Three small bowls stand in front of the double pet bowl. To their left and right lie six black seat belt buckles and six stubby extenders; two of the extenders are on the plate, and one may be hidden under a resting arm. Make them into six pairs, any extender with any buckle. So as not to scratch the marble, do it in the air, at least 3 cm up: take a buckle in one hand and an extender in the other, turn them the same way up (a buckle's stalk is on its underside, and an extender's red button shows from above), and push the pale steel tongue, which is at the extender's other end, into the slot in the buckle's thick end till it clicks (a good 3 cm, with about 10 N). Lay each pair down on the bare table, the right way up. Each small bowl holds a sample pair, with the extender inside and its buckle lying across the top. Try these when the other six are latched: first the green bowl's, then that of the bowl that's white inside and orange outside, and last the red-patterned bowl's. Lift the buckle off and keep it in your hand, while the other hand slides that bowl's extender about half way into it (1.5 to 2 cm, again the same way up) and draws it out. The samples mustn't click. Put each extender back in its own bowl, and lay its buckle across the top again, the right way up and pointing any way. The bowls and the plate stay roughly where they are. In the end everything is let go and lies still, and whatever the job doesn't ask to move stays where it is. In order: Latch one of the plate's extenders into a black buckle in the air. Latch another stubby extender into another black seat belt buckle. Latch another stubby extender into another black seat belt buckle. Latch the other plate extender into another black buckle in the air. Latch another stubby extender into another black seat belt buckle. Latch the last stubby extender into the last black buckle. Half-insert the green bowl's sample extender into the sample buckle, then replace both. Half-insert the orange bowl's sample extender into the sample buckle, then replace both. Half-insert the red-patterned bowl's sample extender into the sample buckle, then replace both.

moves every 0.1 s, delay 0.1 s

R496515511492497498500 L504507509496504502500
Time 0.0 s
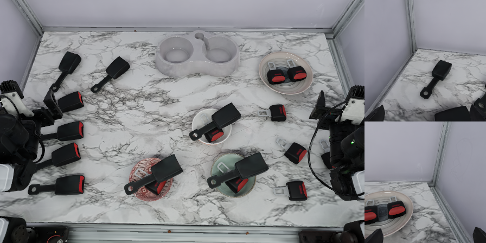C564 R605641342525503597596487475095 L392646347478517596597499522095

R492530521484493497500 L508513517492509503500
R486543538474488497500 L513519532487516505500
R481547552468484498500 L516517545486522505500
R478545558463481500494 L518516558486529504500
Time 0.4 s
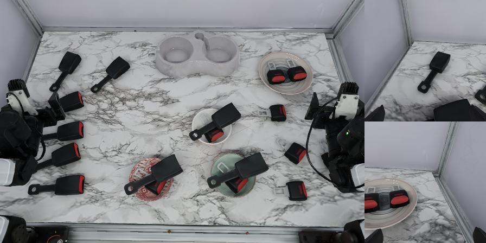C564 R603650351519520596597483485095 L393652353485527595599503515095

R477548556459479502494 L519520562484534503500
R479545544456479505486 L514521563485536501488
R481541533455479508490 L511519562487537499488
R484530522459481510486 L505514555492533497486
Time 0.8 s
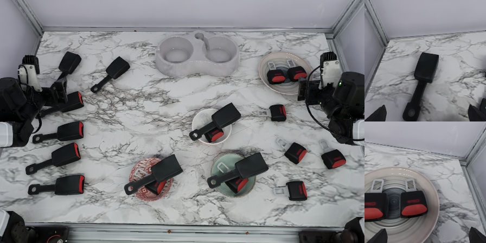C564 R599657369504547588599485504083 L394657371506538592600505491087

R485519516464483512492 L501510548495529497494
R490508514477489509495 L500509533498520497500
R493499516488493506500 L498508524500511498500
R495498509495496503500 L502503512501507499500
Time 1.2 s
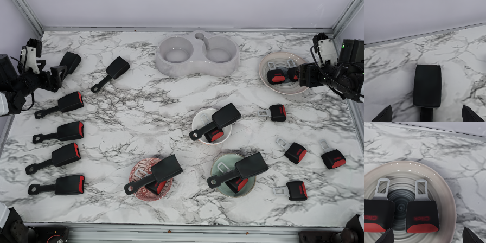C564 R597660379487569571598499519073 L391663387527544586596500470078

R497497506498497501500 L503498508502505499500
R498495504 L502491506503504500500
R498493505 L502487507504504500500
R499492506 L501488507504503500500
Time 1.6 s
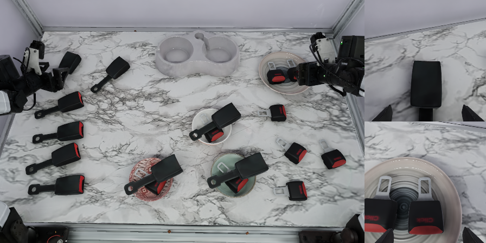C564 R597661379486571568598501520073 L392665387528545585595498469078

R499492506 L501488507504503500500
R499492506 L500489506504502501500
R499495504 L500493504503502501500
R500498502 L500498501
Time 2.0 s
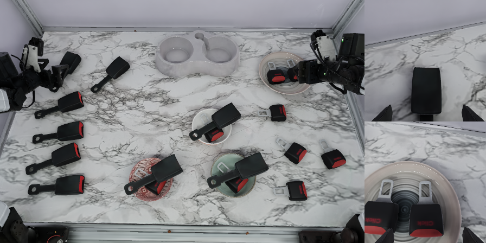C564 R596659380485570569598500521073 L392663388530543585594499467078

hold
hold
hold
hold
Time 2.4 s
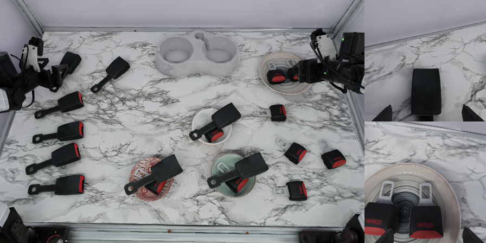C564 R596659381485570570598500522073 L392663388531542585594500466078

hold
hold
R498514501501501499500 L502507507
R496527502501501497500 L504516512
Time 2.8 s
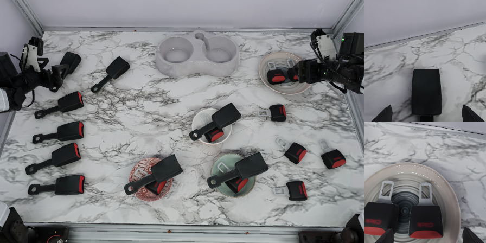C564 R596659381485570570598500522073 L392663389531542585594500466078

R495524514505502498500 L505517520502499500500
R497516522508503499500 L505514525504498500500
R495513520507502500500 L507511523504498500500
R494509516506501500500 L509510520503498499500
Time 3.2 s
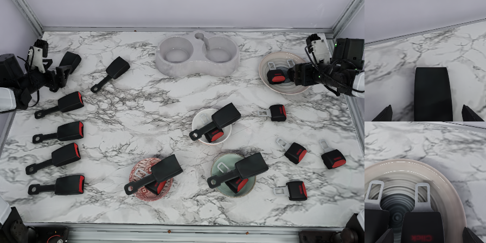C564 R597668384486570570598499521073 L392670394531541586594501466078

R495507509503500500500 L508513509500499499500
R496507502501500500500 L505516501497500499500
R497503501501500500490 L503511498496499499500
R497502500501501500490 L503505499
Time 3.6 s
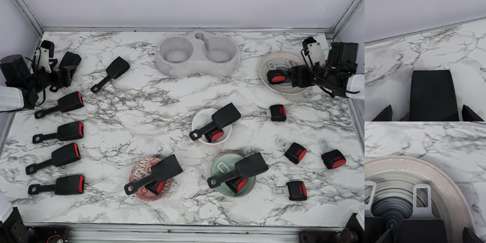C564 R596671385486569571598499521070 L393674396531541586594501465078

R497502500501501500494 L503502499
R497501501 L503502499
R497501501 L503502499
R498500501 L503502499
R498500500 L503502499
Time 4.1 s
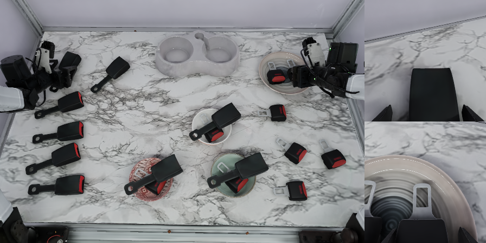C564 R596671385486569571598499521063 L393674396531541586594501465078

R498501500 L503502499
R498502499
R499503498
R500504497
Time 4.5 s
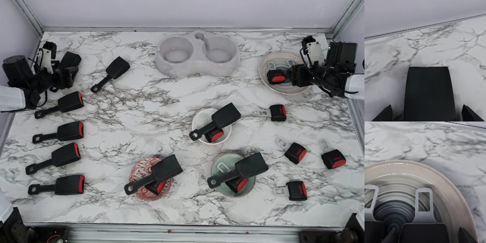C564 R595670386485568572598498521063 L394675396531543585594500466078

R501504496 L499498500
R501504496498500500460 L499498500501500500460
R500502498499500500460 L499498500501500500460
R500501499499500499460 L499498500501501500460
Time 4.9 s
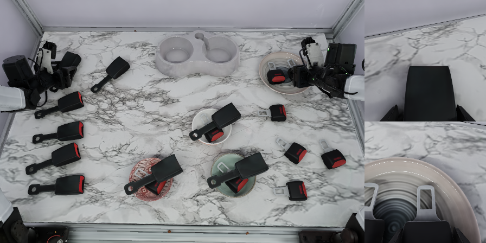C564 R595671386486568572598499521052 L394675396531543585594500466049

R500501499499500499460 L499498500501501500460
R500501499499499500460 L499498500501501500460
L500498500501501500460
R500486500501499500490 L500480503503501501490
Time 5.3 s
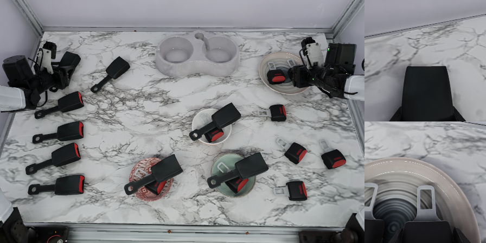C564 R595671386486568572598499521052 L394675396531543585594500466049

R500472501 L501462506506501501490
R497465498500498500490 L505456503505504502490
R494459495498497500490 L510450501504507502490
R483447495500493500490 L523447496504514505490
R473434497503490501490 L535448492504520507490
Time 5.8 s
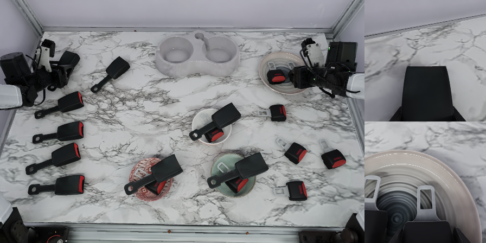C564 R595670382485574566598501521052 L395671394533546583593498464049

R453425493505483501490 L555454479502530509490
R437423487505477501490 L572460468499538509490
R423425478505472501490 L582462455499544508490
R416429471505469501490 L585461447500546506490
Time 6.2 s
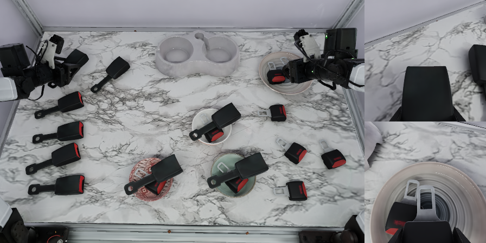C564 R580656379475574562593500537052 L411663386550553569580502440049

R416435462505468502490 L581463437501546503490
R418439456505468503490 L576464431501545500490
R422451447504467503490 L570467423500544496490
R425462440503467503490 L566471416499544494490
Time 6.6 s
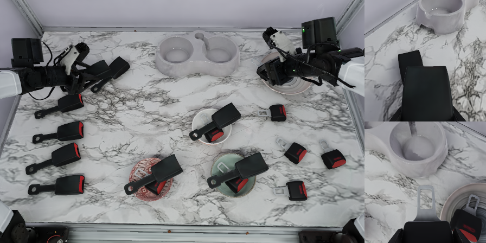C564 R554646367458575551578501563052 L433657369571557542550502414049

R427467435504466504490 L562470413500543490490
R429472431504466505490 L559469410500542488490
R432479428505465506490 L558468413500539485490
R434481429507465507490 L556467416500536484490
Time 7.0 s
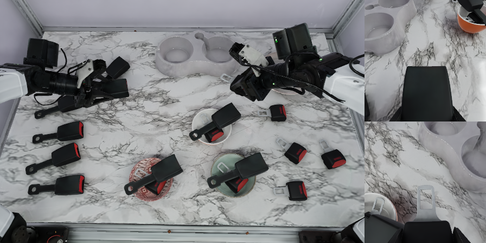C564 R531643348443575535554502584052 L450650348583554513515500401049

R440487429506467507490 L559470429499528484490
R444489430506469508490 L561473440499522486490
R449486447505476508490 L554480455498514490490
R452483462503482508490 L546485469498508493490
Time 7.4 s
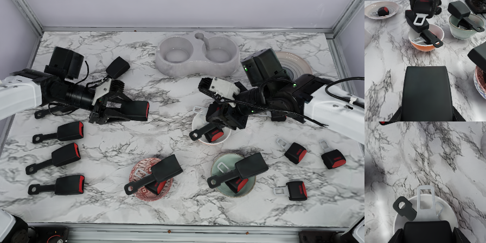C564 R514647326435575515527503596052 L468646329587548492491500400049

R465481481504489507490 L531488482498504494490
R476483492504493505490 L520491489498503495490
R485484501504496505490 L510492494499502496490
R489482505504497506490 L506493495499502497490
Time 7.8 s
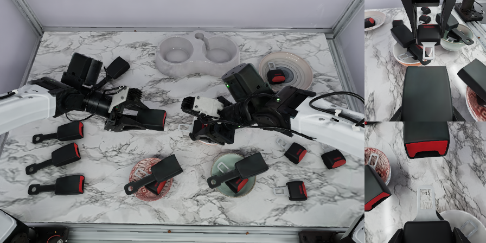C564 R507647319434575510518504598052 L475645326588545488487499401049

R490481506504498506490 L504494495499502497490
R490481506504498506490 L503494495499502497490
R490481506504498506490 L503494495499502497490
R490481506504498506490 L503494495499502497490
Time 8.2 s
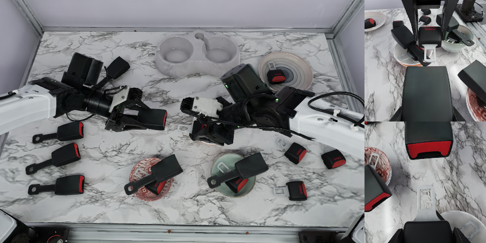C564 R507647319434575510518504598052 L475645326588545489488499401049

R491482505504498506490 L503494495499502498490
R493486503503498504490 L503495495499502498490
R496492500501498503490 L502495496499502498490
R498496499 L501495497
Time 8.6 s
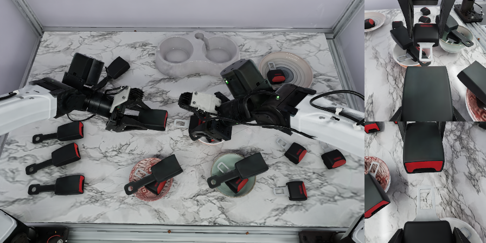C564 R505643321431572512518501598052 L476645325588545488487499401049

R500499498 L500495498
L500496498
L500497499
L500498500
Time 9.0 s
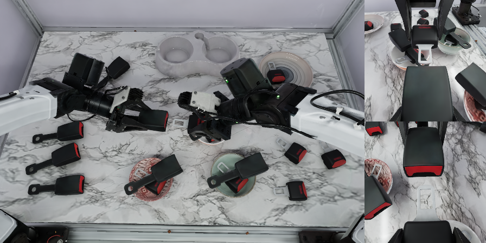C564 R504642321430571511516501599052 L476644325589544487486498401049

hold
hold
hold
hold
hold
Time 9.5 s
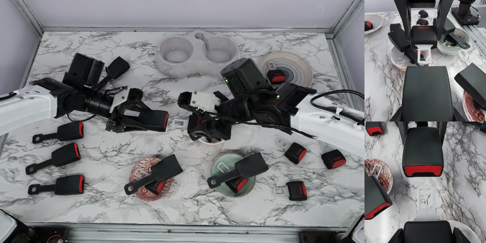C564 R504642321430571511516501599052 L476644324589544486486498401049

hold
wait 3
R499500498 L501500499
R497500497498501500490 L503501497499500500490
R497500496 L503501496
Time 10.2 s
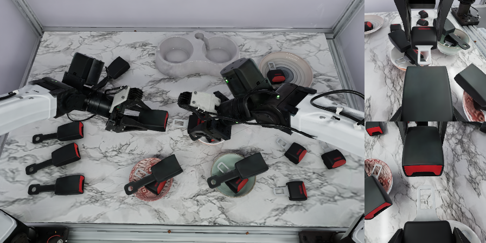C564 R504642321430571511516501599052 L476643324589543486486498401049

R496500495 L504502496498501501490
R496500495 L503503497
R496500495 L502503498
R497500496 L501503499
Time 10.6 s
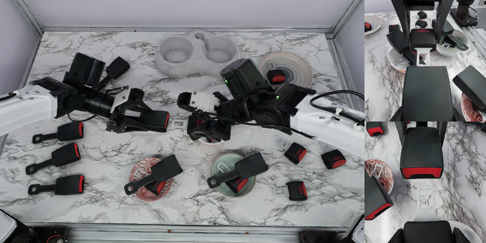C564 R504642320430571510516502599052 L477643324589543485485497401049

R497500497 L501504499
R498500498 L501503499
L501503499
L501503499
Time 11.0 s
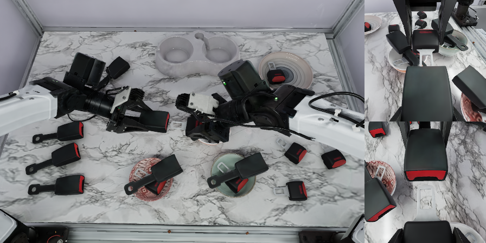C564 R503642319430570509516503599052 L477643323589543485485497401049

L501503500
L500503500
L500503501
L500503501
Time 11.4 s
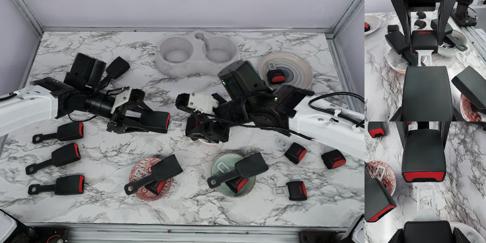C564 R503643319430571510517503599052 L478643323589544485484497401049

L500503501
L500503501
L500503501
L500503501
L500503501
L500503501
L500503501
L500502501
hold
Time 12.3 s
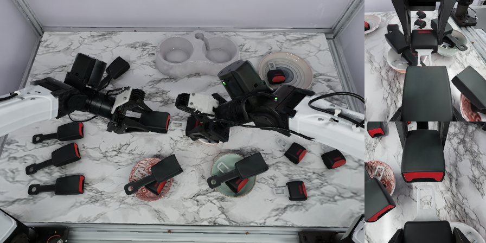C564 R503643320430571510517503598052 L478643323589544484485496401049

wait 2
R499500498499500500490 L501500500
R498500497498501500490 L502500499499500500490
R497500495 L503500497
R496500494497501500490 L505500495498501500490
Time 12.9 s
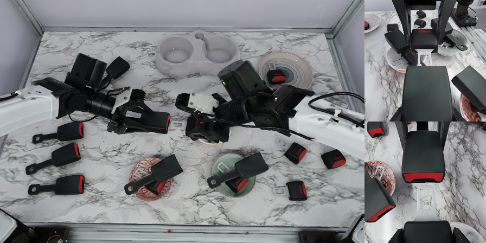C564 R503643319430571510517503598052 L478644323589544484485495401049

R495500493 L505500495
R496500494 L505501494498501500490
R497500496 L504501496
R498500497 L502500497
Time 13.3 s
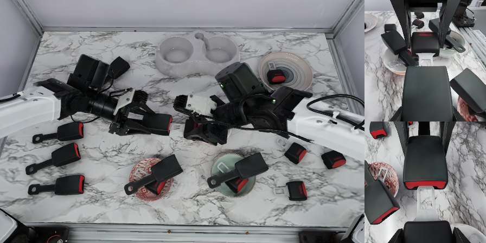C564 R502643318430571509518505598052 L479644322588544483484493402049

R498500498 L502500498
R499500498
hold
hold
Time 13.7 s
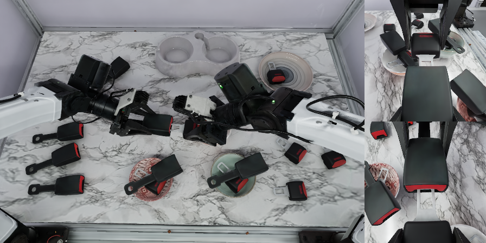C564 R502643318430571509518505598052 L480644321588544482484493402049

R495500502
R492501505501501500490 L500500501
R482496506502500502490 L504495501502501498490
R473492508503499505490 L507490502503502496490
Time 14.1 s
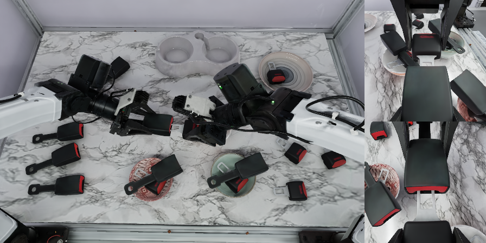C564 R501642317430571510518505598052 L480644321588544483484493402049

R460481507504496510490 L511486499504504495490
R450471505506493515490 L514483496504506493490
R446465503508492518490 L515481493504507492490
R445461501509491519490 L516481490504508492490
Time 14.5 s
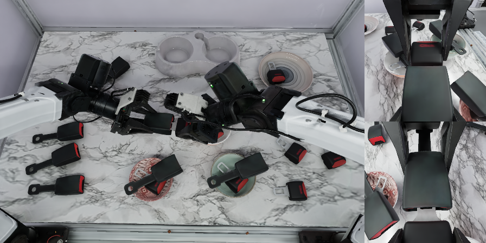C564 R496642319430570510519504598052 L480643322589543483484495401049

R458468500509492516490 L512489489501506495490
R468473500509493513490 L508497488499505498490
R491490497504496505490 L501503492498502501490
R512508494499498496490 L494510496497499504490
